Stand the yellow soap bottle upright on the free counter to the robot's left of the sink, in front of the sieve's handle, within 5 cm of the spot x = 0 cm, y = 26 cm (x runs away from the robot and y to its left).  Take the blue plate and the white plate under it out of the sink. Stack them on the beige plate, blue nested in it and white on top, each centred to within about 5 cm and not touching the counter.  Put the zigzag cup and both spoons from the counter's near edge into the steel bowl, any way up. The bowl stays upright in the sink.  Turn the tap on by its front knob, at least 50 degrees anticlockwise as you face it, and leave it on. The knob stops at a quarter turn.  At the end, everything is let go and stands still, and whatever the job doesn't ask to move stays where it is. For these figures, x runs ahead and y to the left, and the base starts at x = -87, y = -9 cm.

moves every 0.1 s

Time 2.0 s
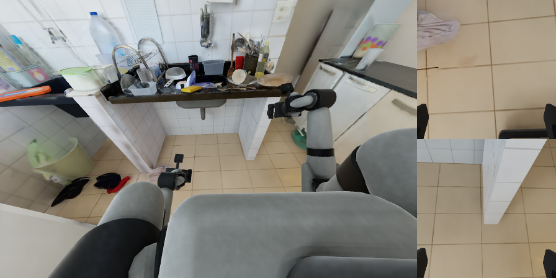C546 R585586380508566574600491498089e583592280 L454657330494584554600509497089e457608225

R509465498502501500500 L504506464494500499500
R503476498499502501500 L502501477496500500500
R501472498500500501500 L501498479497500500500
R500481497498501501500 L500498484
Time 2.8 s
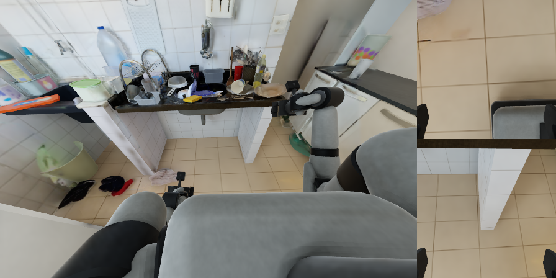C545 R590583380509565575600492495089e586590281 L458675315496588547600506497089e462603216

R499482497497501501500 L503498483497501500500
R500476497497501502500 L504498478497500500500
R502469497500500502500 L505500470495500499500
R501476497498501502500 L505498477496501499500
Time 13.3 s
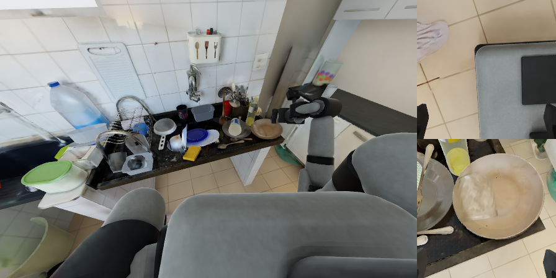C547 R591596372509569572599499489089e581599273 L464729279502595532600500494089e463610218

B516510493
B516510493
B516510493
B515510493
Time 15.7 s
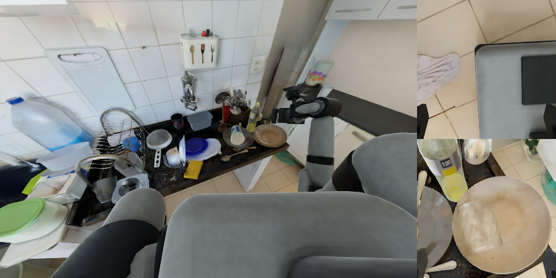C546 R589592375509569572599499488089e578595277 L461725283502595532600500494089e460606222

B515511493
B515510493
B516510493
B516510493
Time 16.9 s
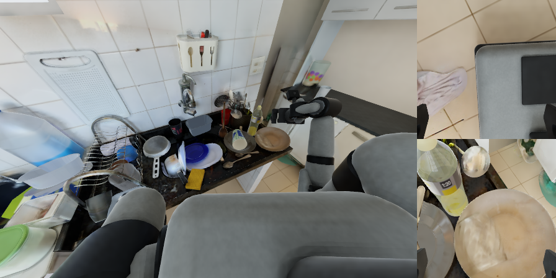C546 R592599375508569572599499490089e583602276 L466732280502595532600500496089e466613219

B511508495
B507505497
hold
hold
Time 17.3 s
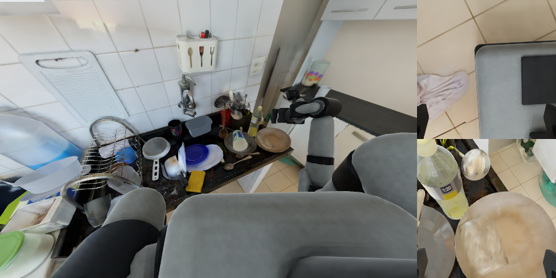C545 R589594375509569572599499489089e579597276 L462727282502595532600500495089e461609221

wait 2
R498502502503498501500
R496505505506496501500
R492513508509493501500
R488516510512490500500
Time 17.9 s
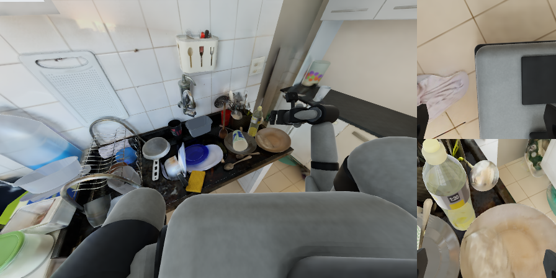C545 R587597378502560580600503496089e583598269 L462727282502595532600500495089e461609221

R488519510512489500500e511506471
R490519509512489500500e506506474
R487516509512490501500
R490516507509492500500
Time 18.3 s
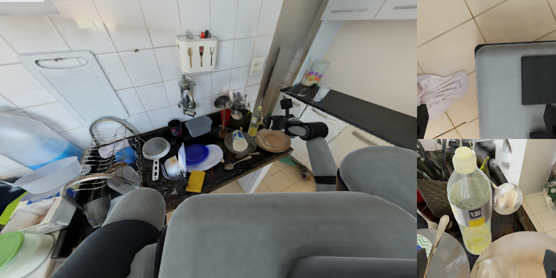C545 R583602383490544589599503510089e587600260 L462727282502595532600500495089e461609221

R494515506506494500500
R495509503503496500500
R496506502503497500500
R494505503505496500500
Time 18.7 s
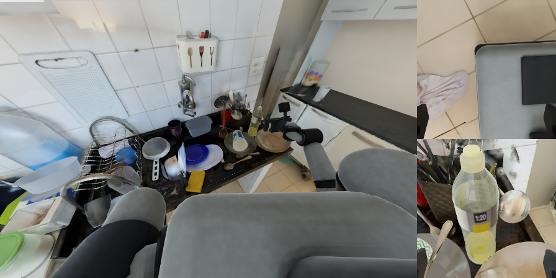C545 R582605384485538591599502515089e588601258 L462727282502595532600500495089e461609221

R494509503504496500500
R495510502503496500500
R495507503504496500500
R495506503504496500500
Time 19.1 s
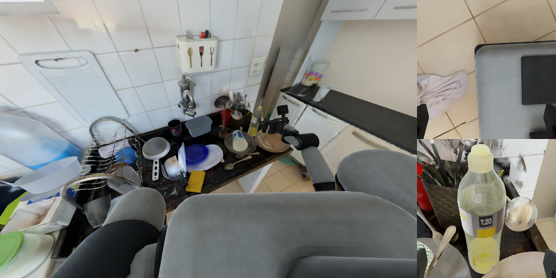C545 R580607386481532593598501520089e588601256 L462727282502595532600500495089e461609221

R496506501502497500500
R498504500
R498502500
R497501499
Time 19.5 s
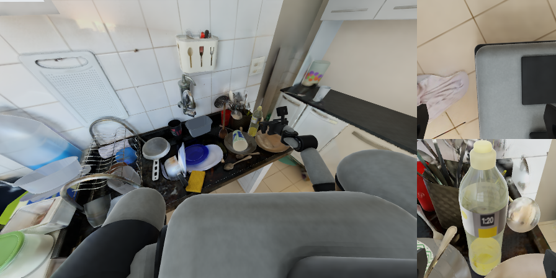C545 R580608387479530593598501522089e588601256 L462727282502595532600500495089e461609221

R497501499
R497501499
R498500500
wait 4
R498502507
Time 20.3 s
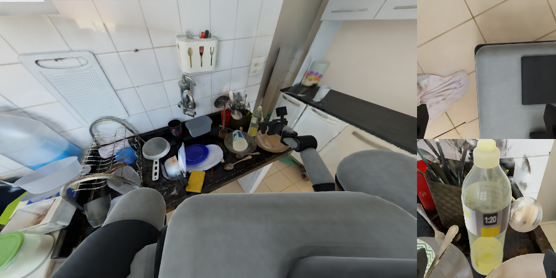C545 R579609387478531593597501523089e588601257 L462727282502595532600500495089e461609221

R496504515
R495508526
R493500535
R495496526
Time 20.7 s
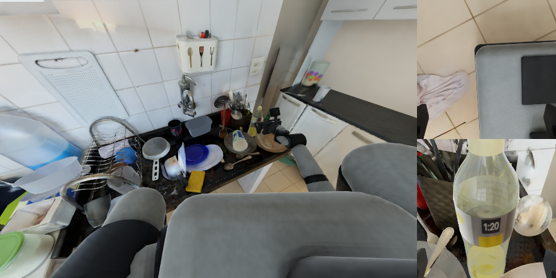C545 R577615395478532592597501523089e586599264 L462727282502595532600500495089e461609221

R495497524
R494502528
R492504529
R492499528
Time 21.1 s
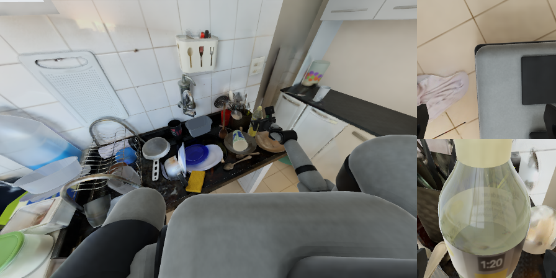C545 R575619405479532592597501522089e583597273 L462727282502595532600500495089e461609221

R496495518501500500460
R497493508501500501460
R498494502501500501470
R499495502501500500487
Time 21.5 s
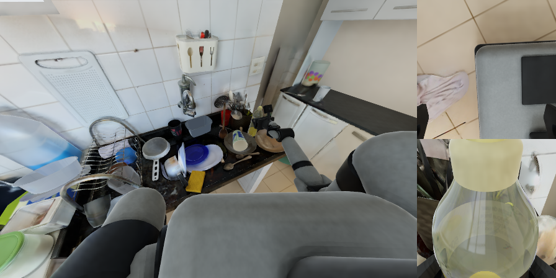C545 R575619408478532592597500523058e581595276 L462727282502595532600500495089e461609221

R499496502500500500487
R499495502500500500488
R497485501501499501490
R496475501501497500490
R493457500501495500490
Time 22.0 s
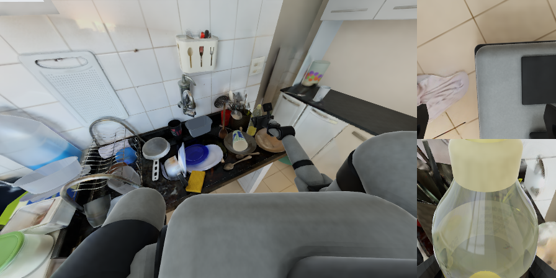C545 R573616408476533592597502524058e582595276 L462727282502595532600500495089e461609221

R493448500501494500490
R496460502502496500490
R503481502
R504498499
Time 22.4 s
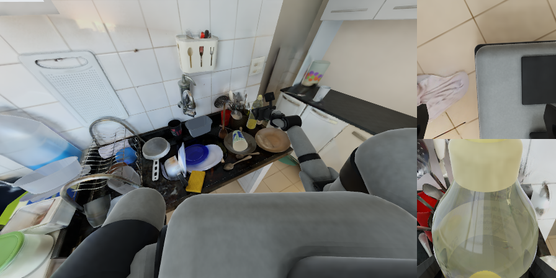C545 R570601409471531591595501530058e585592278 L462727282502595532600500495089e461609221

R503499499
R503499499
R503499500
R503498500
hold
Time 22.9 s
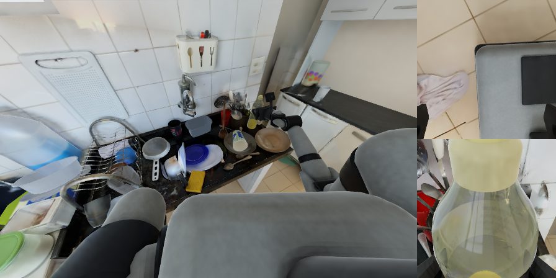C545 R571601409471531591595501530058e585592278 L462727282502595532600500495089e461609221

hold
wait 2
R492494492501497500490
R485488485501494500490
R480485479500491500490
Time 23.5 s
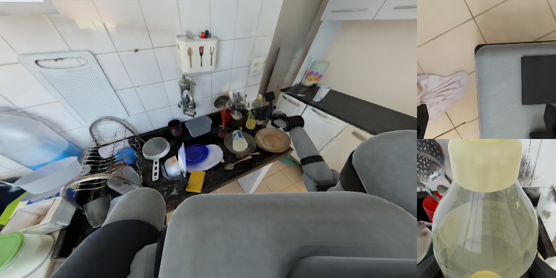C545 R566598404466530589593501536058e587593275 L462727282502595532600500495089e461609221

R480486477499491499490
R479484477500491499490
R487490486500495500490
R486492486500494500490
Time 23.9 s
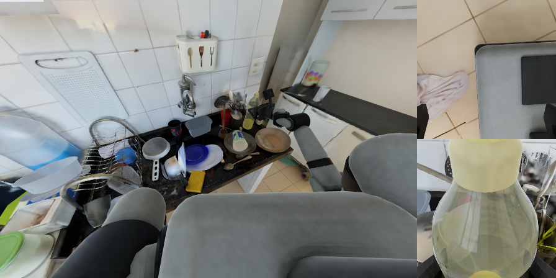C545 R559592397456530585589500546058e590593271 L462727282502595532600500495089e461609221

R481491481500492500490
R474486477500489500490
R485491487500494499490
R485493488500494499490
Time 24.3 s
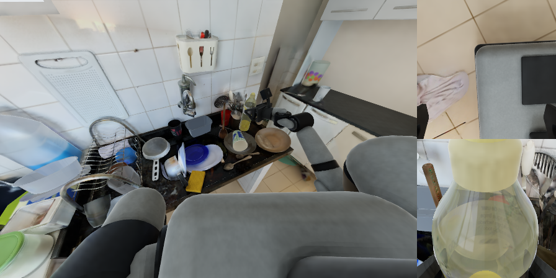C545 R551589389447530579583500556058e593593269 L462727282502595532600500495089e461609221

R477492483500491500490
R469489478500488500490
R481494487500493500490
R480498487500492500490
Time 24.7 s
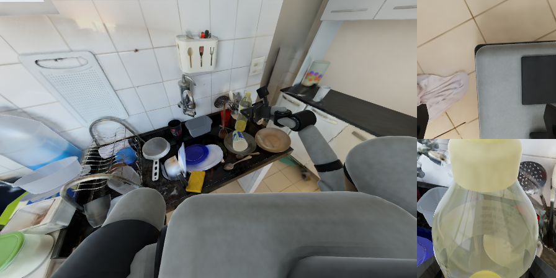C545 R543584383438530572576499565058e595591268 L462727282502595532600500495089e461609221

R473499482499490500490
R466498477499488500490
R479498486500492500490
R482502487500493500490
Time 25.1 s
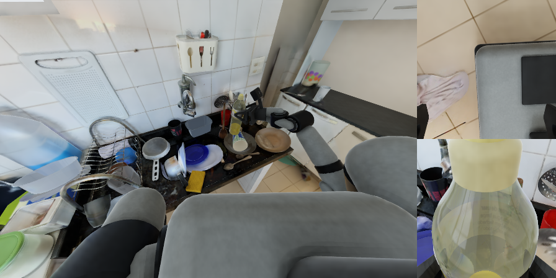C545 R533584377429531564567500574058e596591267 L462727282502595532600500495089e461609221

R474504483500490500490
R466503478500487500490e508491501
R480502487500493500490e508490502
R482502488500493499490
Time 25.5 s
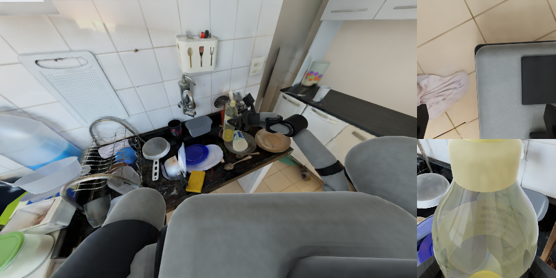C545 R523588369421532553556503583058e598589266 L462727282502595532600500495089e461609221

R475500485502490499490
R468501480501488500490
R481500488501493500490
R481499489502493500490
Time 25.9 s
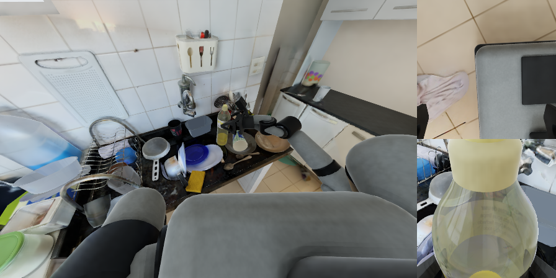C545 R514589363415531542545502589058e598588268 L462727282502595532600500495089e461609221

R473501484502490500490
R467503478500487500490e501491510
R481501489500492500490e503490508
R483500491501493500490
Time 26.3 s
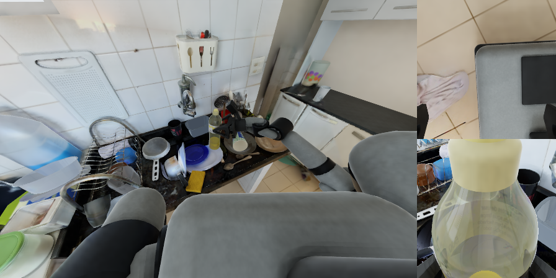C545 R503589356410530530532501595058e598586270 L462727282502595532600500495089e461609221

R477504486501491499490
R468506479500488500490
R480500490501493501490
R481499490501493500490e497494510
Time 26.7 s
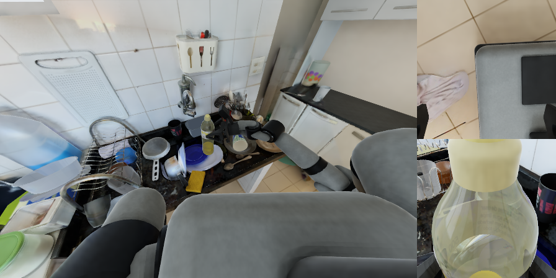C545 R494592349407531518520502598058e596586273 L462727282502595532600500494089e461609221

R474503485501490500490e494493513
R468503480501487500490
R481500490501493500490
R480499489501493500490
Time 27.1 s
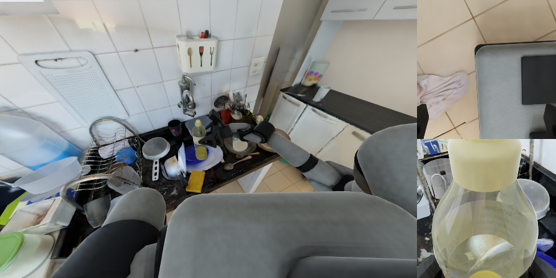C545 R486593343405531506507502600058e594585276 L462727282502595532600500495089e461609221

R473503484501490500490
R467503478500488501490
R479500488501493501490
R480501489501493500490
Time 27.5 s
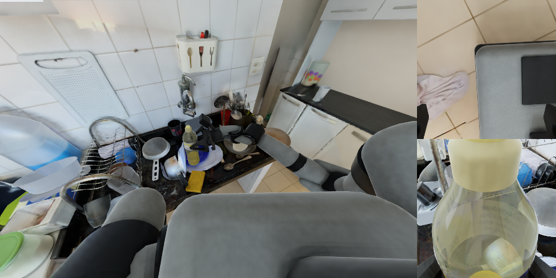C545 R475595336405531494494502600058e588586280 L462727282502595532600500495089e461609221

R474505484501491500490
R468505478500489501490
R479501486501493501490
R480501488502495500490
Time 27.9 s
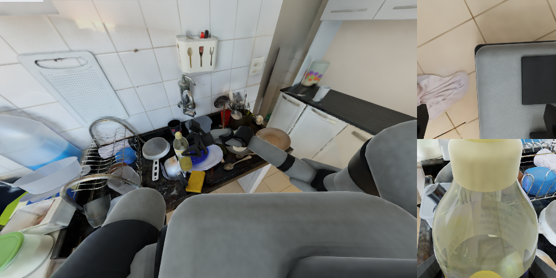C545 R466597330406531483483501599058e583587283 L462727282502595532600500495089e461609221

R474505483501493500490
R467506476500491501490
R479502486500494501490
R480502487501495500490
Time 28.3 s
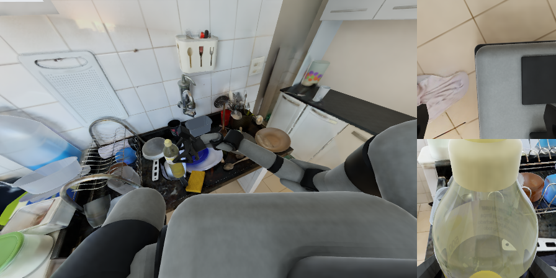C545 R457600323408530475474502597058e577588285 L462727282502595532600500495089e461609221

R475506483502494500490
R469508476501492500490
R479504485500495501490
R480504487500496501490
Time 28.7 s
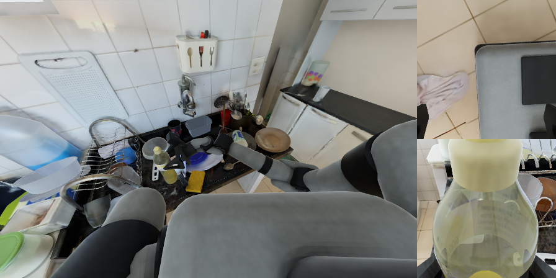C545 R448602317410531468467501594058e570589287 L462727282502595532600500495089e461609221

R475508481501495500490
R469510474500493500490
R480503483500495501490
R484506489501497501490
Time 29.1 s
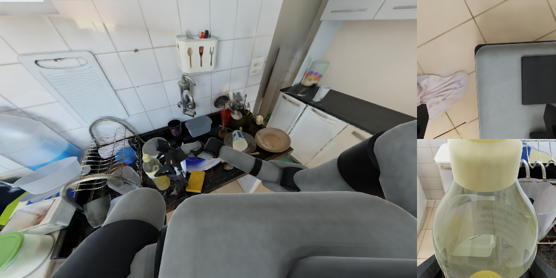C545 R440605311413531463461500592058e563590288 L462727282502595532600500495089e461609221

R483512487501497500490
R482514484499496500490
R486507487500497501490
R491507493
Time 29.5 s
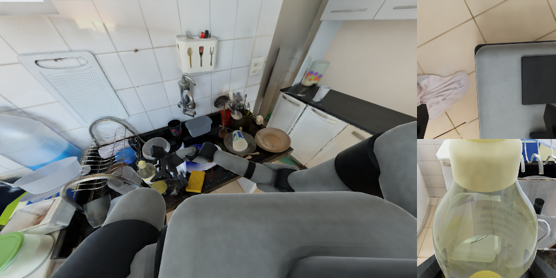C545 R435610307414531460458500591058e559591287 L462727282502595532600500495089e461609221

R494509494
R495511494500499500490
R496510495
R496507495
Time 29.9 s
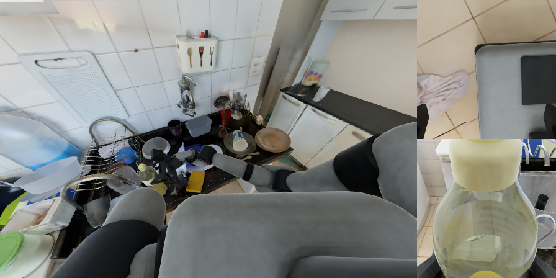C545 R434614307414531460458500591058e558592287 L462727282502595532600500495089e461609221

R495505494
R495507494
R496506495500498500490
R497503496
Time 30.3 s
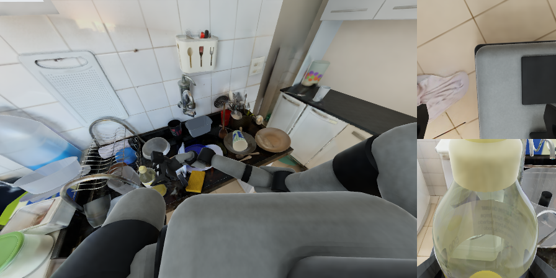C545 R433616306414531459457501590058e557592286 L462727282502595532600500495089e461609221

R497500496
R497499497
R497499497
R498500497
